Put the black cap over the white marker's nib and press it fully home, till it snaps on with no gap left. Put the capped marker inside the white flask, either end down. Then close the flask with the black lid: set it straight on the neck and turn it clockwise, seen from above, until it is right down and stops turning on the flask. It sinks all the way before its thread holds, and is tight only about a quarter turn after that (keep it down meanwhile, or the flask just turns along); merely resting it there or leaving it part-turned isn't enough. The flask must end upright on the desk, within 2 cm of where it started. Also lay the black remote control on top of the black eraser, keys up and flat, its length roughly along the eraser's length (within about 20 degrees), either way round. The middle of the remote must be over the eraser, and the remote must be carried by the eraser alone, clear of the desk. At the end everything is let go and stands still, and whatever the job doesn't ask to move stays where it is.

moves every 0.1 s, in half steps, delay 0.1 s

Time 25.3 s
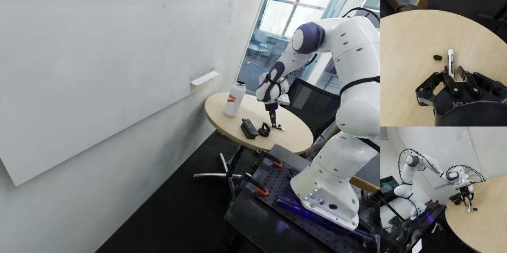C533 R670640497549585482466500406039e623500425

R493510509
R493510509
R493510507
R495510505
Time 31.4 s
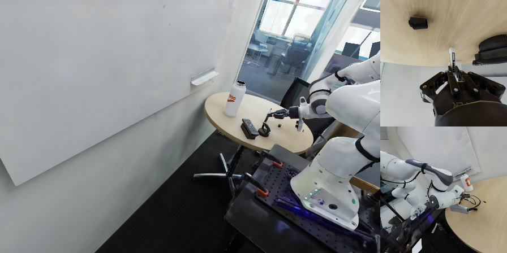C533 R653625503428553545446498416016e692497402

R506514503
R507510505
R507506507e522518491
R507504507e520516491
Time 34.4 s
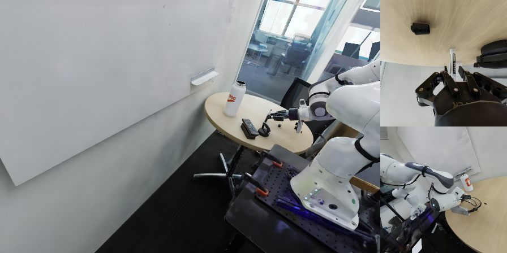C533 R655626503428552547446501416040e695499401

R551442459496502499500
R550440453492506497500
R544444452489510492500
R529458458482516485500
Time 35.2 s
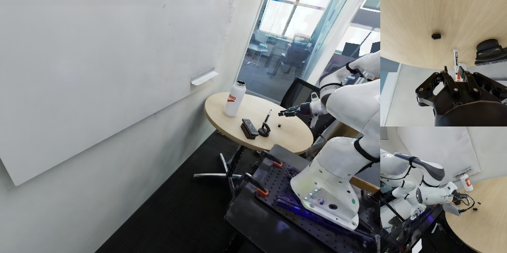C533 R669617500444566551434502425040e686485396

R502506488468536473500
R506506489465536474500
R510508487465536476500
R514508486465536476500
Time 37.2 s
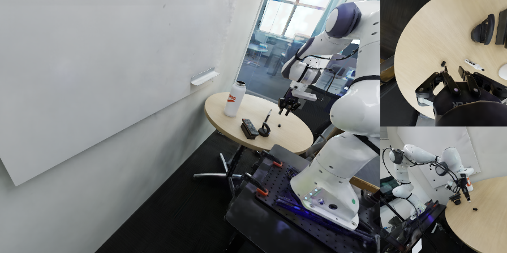C533 R677620502497600492401497512040e642486417

R531542509465546501500
R529542511467546505500
R529544511467548507500
R527552510470546510500
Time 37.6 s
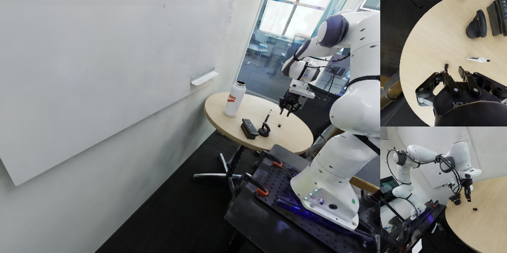C533 R679621503492597479406499533040e644494423

R527558510472544510500
R521564509478532509500
R515564506483522505500
R508562503489514504500
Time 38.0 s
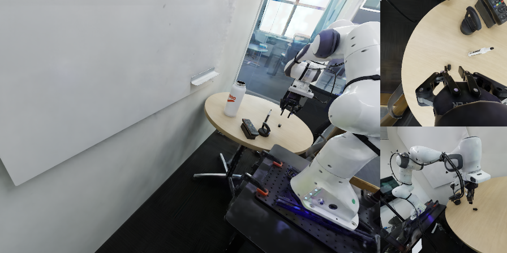C533 R683625505484595472412500548040e647503428

R502556500491512505500
R500550498491510505500
R501546496491510507500
R503546494493510507500
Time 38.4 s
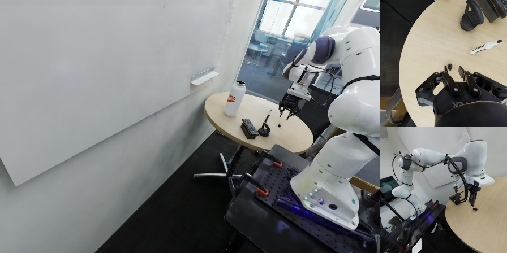C533 R683629505484594470414501550040e649507430

R501540494493510507500
R501536492493508505500
R499530494493508505500
R499528494495506505500
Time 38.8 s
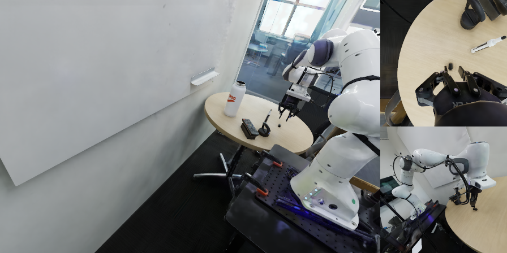C533 R683631506483594470414501551040e649510430

R499528492495506505500
R500528490495506505500
R501526492495506505500
R501518496497504504500
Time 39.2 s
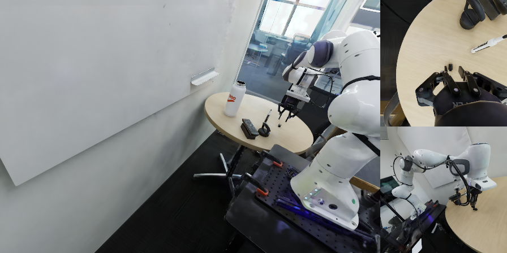C533 R683633505481593469415500553040e650511431

R500508500
hold
R496494501
R496494501
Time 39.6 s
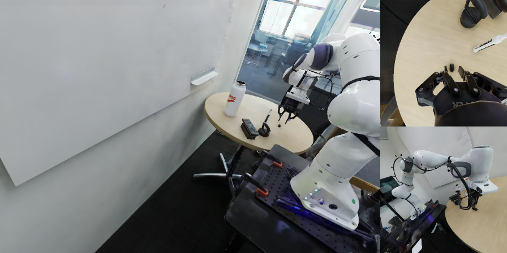C533 R683635505480593469416500554040e652513431

R498496498
R499498496
R499498496
R499498496
R499498496
R499498496
R499498496
R499498496
R501498496
R501498494
R501498494
R503498496
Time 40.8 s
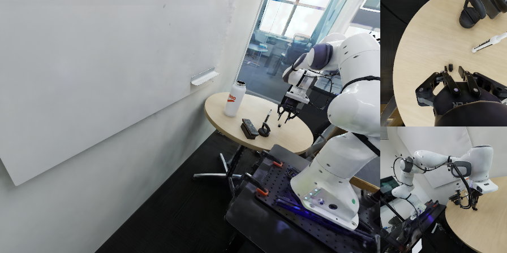C533 R683634505480593468416500554040e651513431

R503496496
R502496498
hold
hold
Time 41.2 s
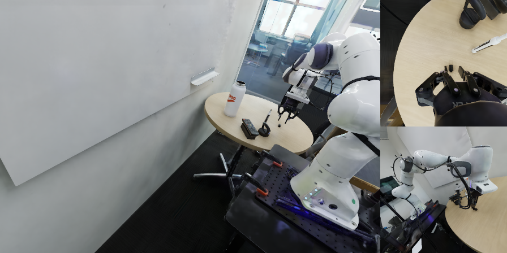C533 R683634505479593468416500554040e651512431

hold
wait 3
R502514502
R503524505
R503532505
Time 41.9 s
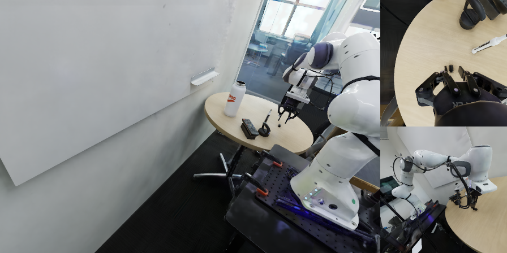C533 R683634504480593468416500554040e651512431

R503532507
R501536506
R501536508
R499536508
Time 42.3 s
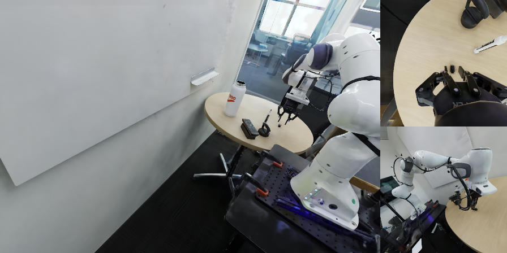C533 R683637503480593468416501554040e651513431

R498536510
R498534510
R496528512
R496524514
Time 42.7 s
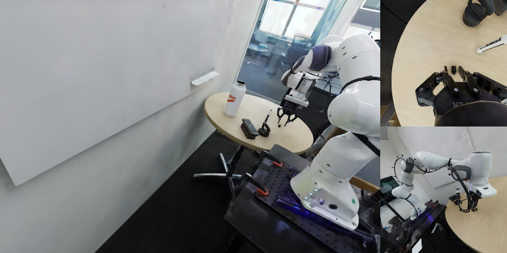C533 R684639503481593467416502554040e651514432

R496520514
R496518514
R496516514
R496516514
R498516514
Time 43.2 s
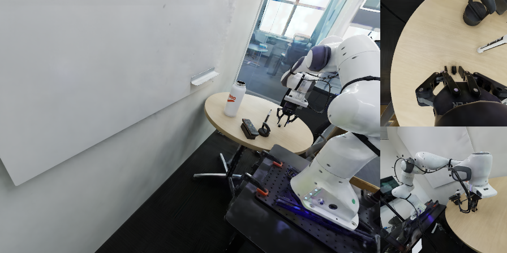C533 R683640503481593468416501554040e651515432

R500512512
R502506510
R505502509
R503498505
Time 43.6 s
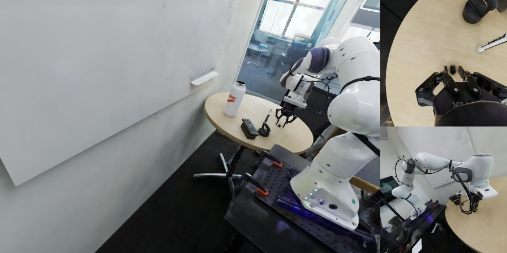C533 R683642504481593469416500554040e651517432

hold
hold
R496498497
R497498495
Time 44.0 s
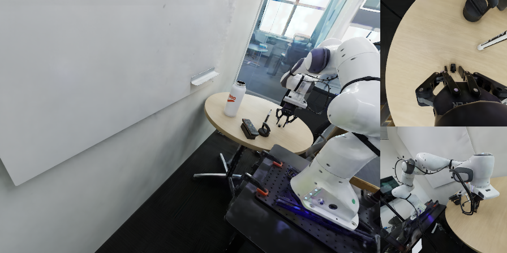C533 R684642505480593469416500554040e652517432

R497498495
R499498496
R499498496
R499498496
R499498496
hold
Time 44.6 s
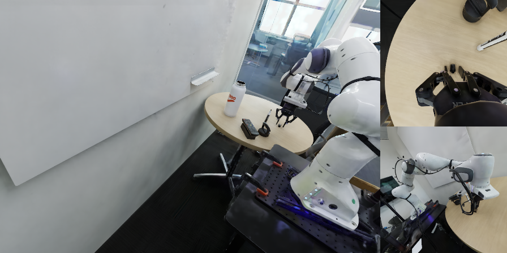C533 R683642505480593469416500554040e652517432

hold
hold
R500498498498502500460
R500498498498502500460
R502498500500502500464
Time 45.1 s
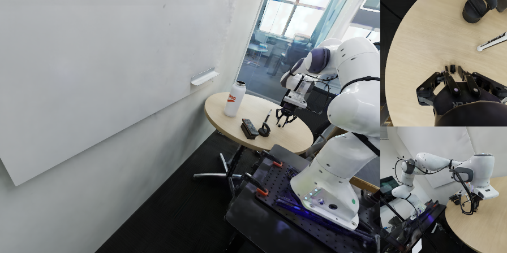C533 R683642504479593468416500554026e652517432

R502498502500502498475
R502498502500502498484
R502498502500502498484
R502498502500502498484
hold
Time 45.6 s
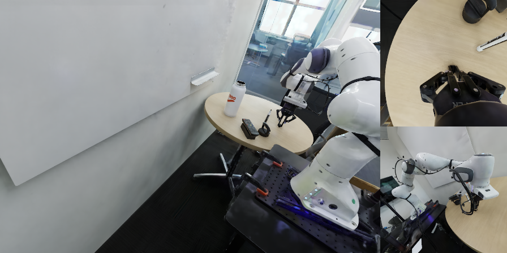C533 R683642504479593468416500554017e652517432

hold
hold
hold
R500482500
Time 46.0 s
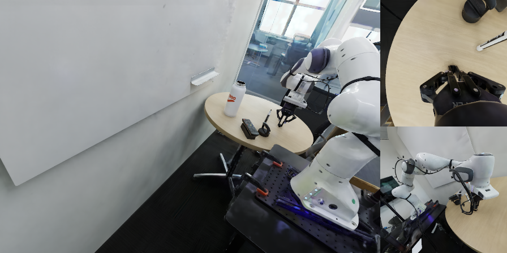C533 R683641505480593469416500554017e652516432

R500462500
R496440499505500497490
R488424496509500493490
R478420488516502488490
R469422481523504485490
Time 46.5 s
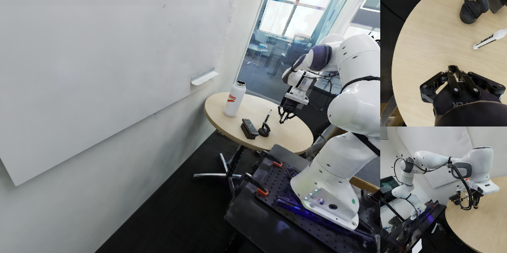C533 R684633508482595473416500555017e649510430

R460430474530506478490
R453436464534506475490
R448440458538508474490
R447440453541508472490
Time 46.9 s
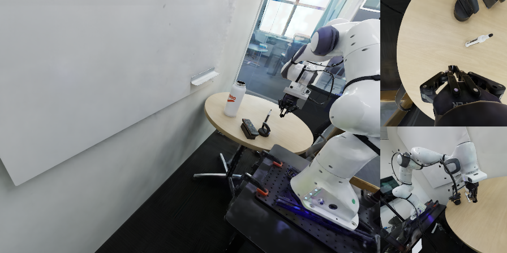C533 R680624510494599491419501558017e641496424

R447440451541508472490
R449440452539506472490
R450440454539506470490
R452440456539506468490
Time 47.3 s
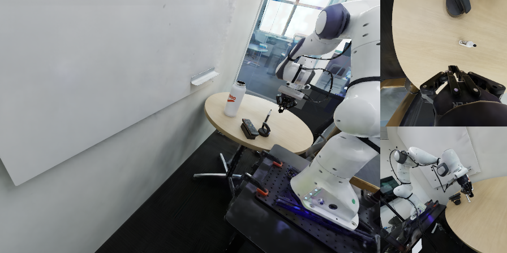C533 R674615509510599512422500563017e630483414

R452440460539504468490
R451442462539504468490
R453446466537504467490
R456450469538502465490
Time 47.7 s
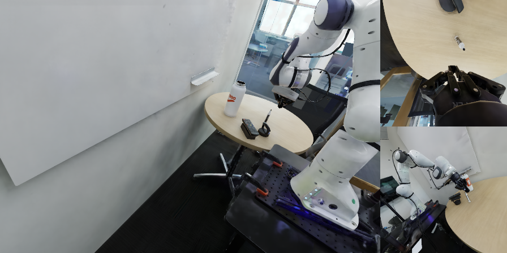C533 R667606507528591532425500567017e617478405

R461462476538502463490
R470472483539502459490
R479486489539500457490
R487492494540500453490
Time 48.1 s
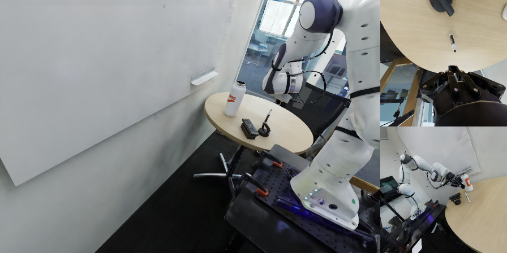C533 R659600505540579547427497568017e599483397

R493498495540500452490
R494500497542498450490
R496504501540498450490
R496510501540496450490e359744430
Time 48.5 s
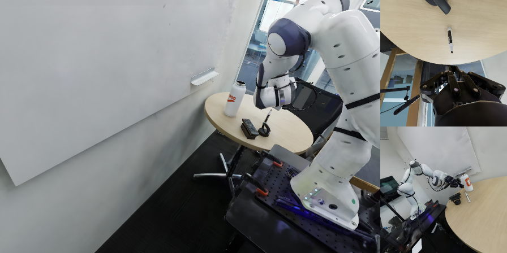C533 R656600503554560559428496569017e579502392

R497518504531496458490
R501520508523494467490
R506518513516494476490
R508520511511496483490
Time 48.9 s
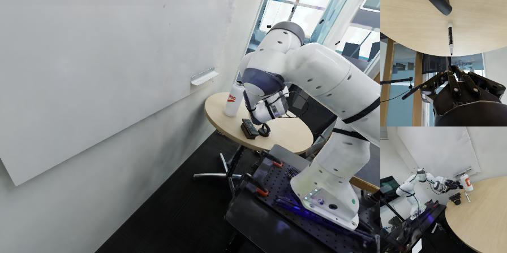C533 R654603503562544566428498569017e565524384

R507522509506496487490
R503524507504496488490
R500524502504496490490
R500520498501498492490
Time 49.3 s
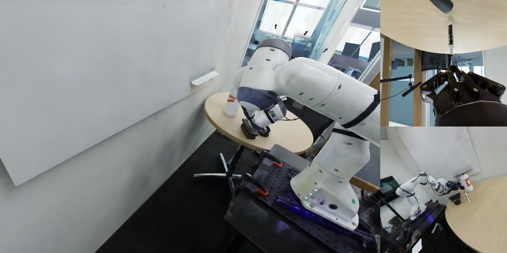C533 R655604504563539568427498568017e563534383

R503518496499498494490
R503514494
R505514495
R503514494
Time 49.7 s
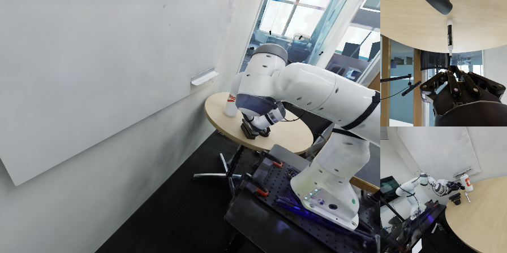C533 R654605505563537568427498568017e563537382

R503514494
R503512494
R503510496
R502504498
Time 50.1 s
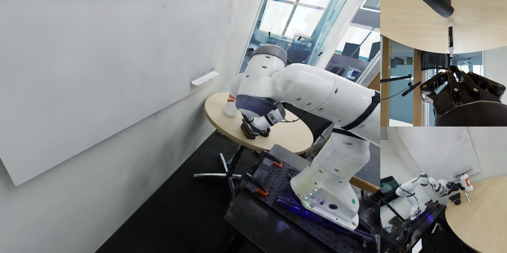C533 R655607504563537568427499568017e563538382

hold
hold
hold
hold
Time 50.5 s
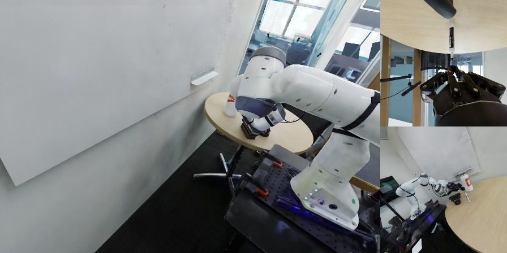C533 R655607504563537568427500568017e563539382

R500502500
R500506500
R500512498
R500516498
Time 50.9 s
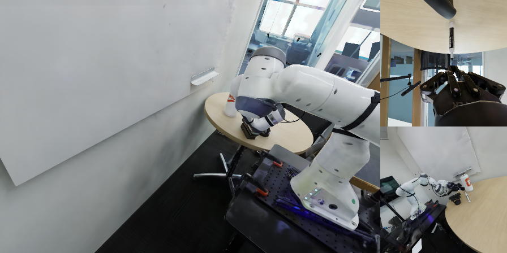C533 R655607504563537568427501568017e563539382

R502520498
R504522501
R504524503
R506524503
